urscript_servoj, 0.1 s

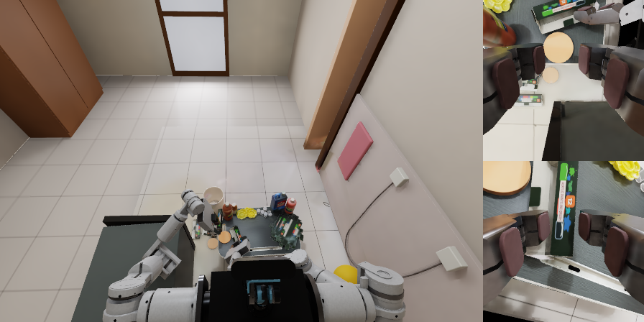R joints 134 -115 -29 57 22 -81 -100, 461 26 43, 58 -11 -81, 35 -86 37, 50. L joints -118 -86 130 -102 -35 107 35, 491 180 197, 1 -28 -96, -100 -3 -1, 57. Camera -86 66 1549, 65 -3 -76, -3 -100 2
servoj([2.3435, -2.0083, -0.4991, 0.9873, 0.3904, -1.4194, -1.7477]) # right
rq_move(130) # right
servoj([-2.0586, -1.5036, 2.2754, -1.7796, -0.6028, 1.8686, 0.6037]) # left
rq_move(111) # left

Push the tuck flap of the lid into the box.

servoj([2.3438, -2.0075, -0.4967, 0.9862, 0.3917, -1.4215, -1.7464]) # right
servoj([-2.0557, -1.5048, 2.2743, -1.7783, -0.6063, 1.8685, 0.6041]) # left
rq_move(113) # left
